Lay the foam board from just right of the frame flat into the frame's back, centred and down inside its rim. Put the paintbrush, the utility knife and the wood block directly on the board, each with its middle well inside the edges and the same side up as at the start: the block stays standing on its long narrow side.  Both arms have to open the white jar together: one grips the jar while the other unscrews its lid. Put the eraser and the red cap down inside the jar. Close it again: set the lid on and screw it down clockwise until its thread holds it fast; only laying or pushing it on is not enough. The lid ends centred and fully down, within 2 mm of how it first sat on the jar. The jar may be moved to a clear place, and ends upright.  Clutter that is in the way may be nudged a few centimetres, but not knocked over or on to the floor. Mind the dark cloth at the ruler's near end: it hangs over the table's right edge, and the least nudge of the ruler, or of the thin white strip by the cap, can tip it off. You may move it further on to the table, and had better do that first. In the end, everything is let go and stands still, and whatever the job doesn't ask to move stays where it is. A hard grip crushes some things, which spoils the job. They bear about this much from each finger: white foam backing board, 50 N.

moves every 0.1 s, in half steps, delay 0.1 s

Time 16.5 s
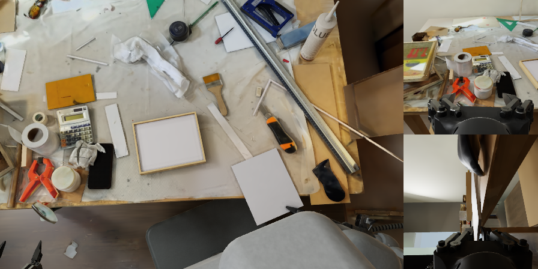C574 R564798273410502544502600500017e644713202 L385741248499557582600500501089e441711120

R487498495499538502500
R486498492499538502500
R485498494499538502500
R487500495497538501500
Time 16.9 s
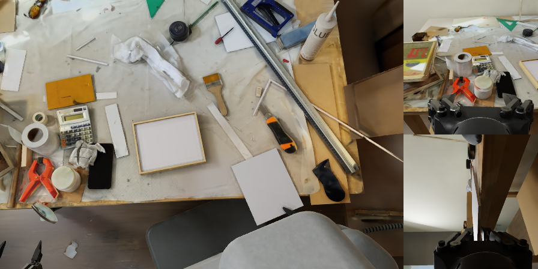C574 R561798272425502566502600500017e634713187 L385741248499557582600500501089e441711120

R486500497499538502500
R487498495499540502500
R486500497499540502500
R486500497499538502500e441504458
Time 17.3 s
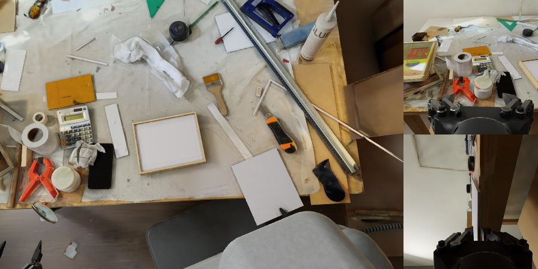C574 R559798272445502584502600499017e621713174 L385741248499557582600500501089e441711120

R490500498499522502483e472502483
R490498498499506502483
R499500502500502500492
hold
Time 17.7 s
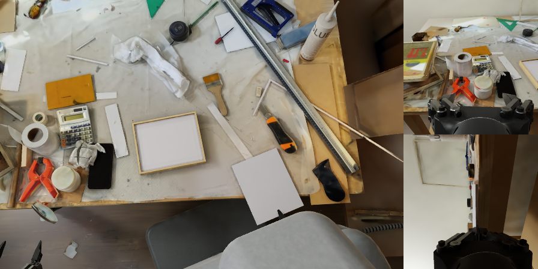C574 R558797271456502590501600499004e615713170 L385741248499557582600500501089e441711120

hold
hold
R499468502
R499436502
R501418498e532426506
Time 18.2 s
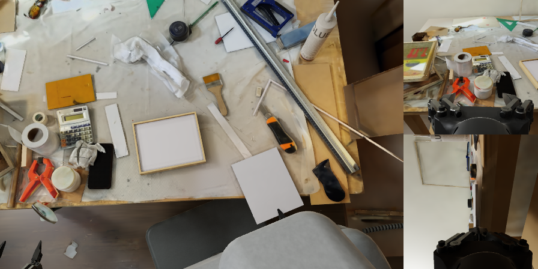C574 R557793272457502590501600498004e615710169 L385741248499557582600500501089e441711120

R501418496e538422513
R496452494
R498484495
hold
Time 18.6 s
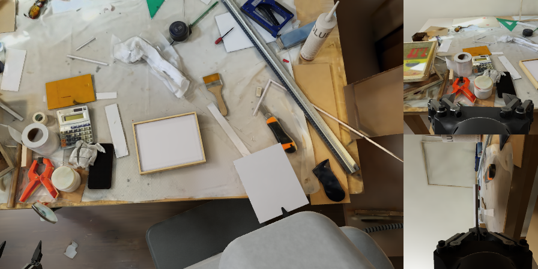C574 R557781272457502590501600499004e620699170 L385741248499557582600500501089e441711120

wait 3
R502500501e507500505
R503504503500494500496e518500514
R505506509498488499496e535502527
R509510514498482499496e550502543
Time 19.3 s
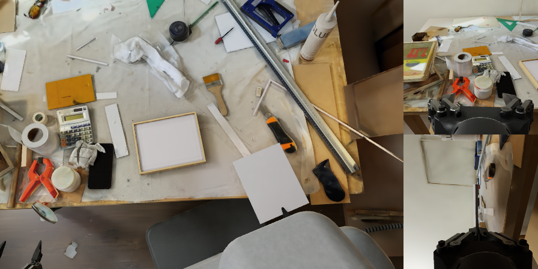C574 R558782272455502589501600498004e622699172 L385741248499557582600500501089e441711120

R510510519498476499496e563502559
R511512528499472497496e574502574
R507512537499468497496e580504592
R502508544499464497496e580502609
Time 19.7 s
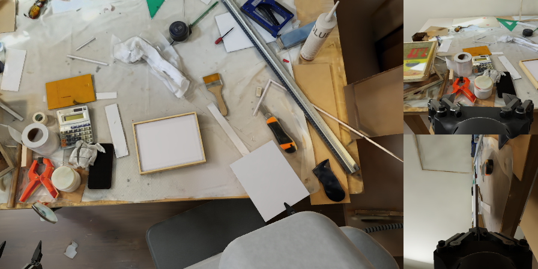C574 R560784276441504581502600496004e634699185 L385741248499557582600500501089e441711120

R497504552499460497496e578500623
R487500559499458497496e571498637
R476494566501456498496e562498649
R463488567503456499496e549496659
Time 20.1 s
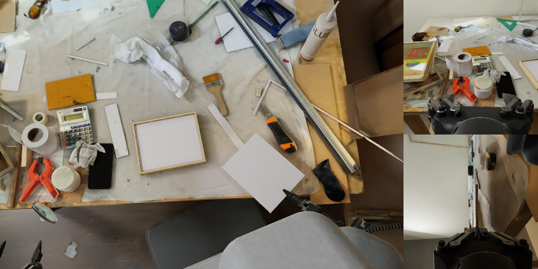C574 R559785287422507562504600494004e649698209 L385741248499557582600500501089e441711120

R449484568503456497496e534494664
R434478564503454499496e518490666
R423470558503454499496e504490665
R416468551503456499496e489486659
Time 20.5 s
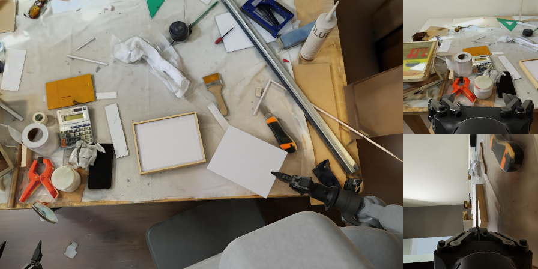C574 R549781300407507537506600496004e655697240 L385741248499557582600500501089e441711120

R412466538502458501496e477486650
R410468527502460501496e467486638
R410466521502464501496e460486624
R416466512502468501496e457486608
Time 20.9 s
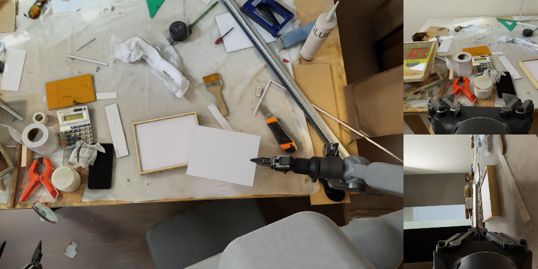C574 R532775307401506510506600497004e651695268 L385741248499557582600500501089e441711120

R425472500500472500496e459488587
R439478495500476500496e464490570
R455480499502482501496e471492551
R473488502502490501496e482496529
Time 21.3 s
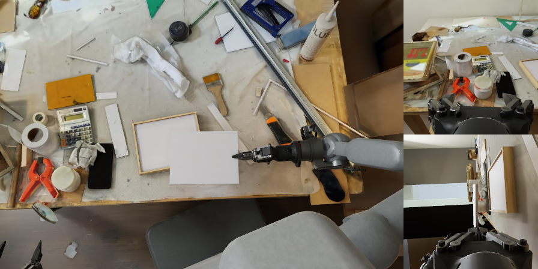C574 R518769307400506492506600498004e644692284 L385741248499557582600500501089e441711120

R489498500e493498512
hold
hold
hold
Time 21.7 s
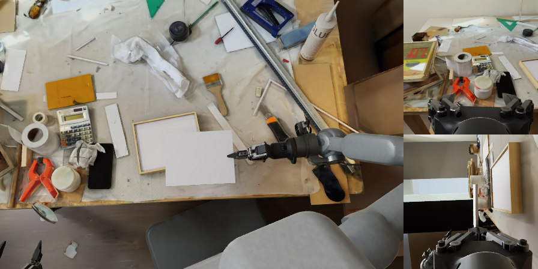C574 R516768307401506489506600499004e641692288 L385741248499557582600500501089e441711120

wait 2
R496508511500498496496e494500510
R478528541501492487496e469498546
R450540573505486483496e435502584
R414542587507482483496e406508607
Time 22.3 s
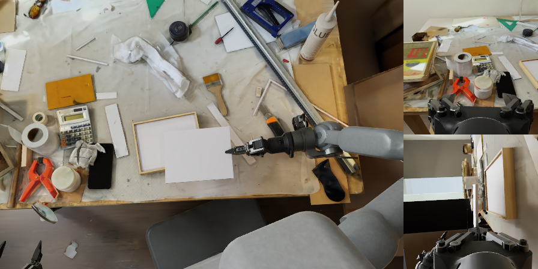C574 R513772313402512486512599499004e637692294 L385741248499557582600500501089e441711120

R389532581505482487496e392516606
R385518558504484491496e397520586
R415508529503488497496e429516554
R460502508502494501496e467510524
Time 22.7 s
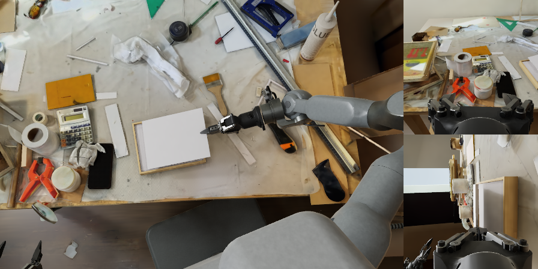C574 R494777328405521477520598504004e620695311 L385741248499557582600500501089e441711120

R491504501
hold
hold
hold
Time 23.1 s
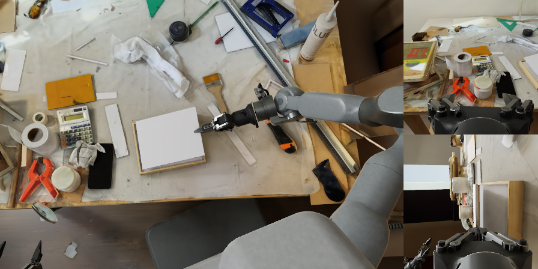C574 R491778329405521476520598504004e616696313 L385741248499557582600500501089e441711120

hold
R499502502504498500496
R499506504508496501496
R498506506510498502496
R498508506510498502496
R499506502506498500496e483488510
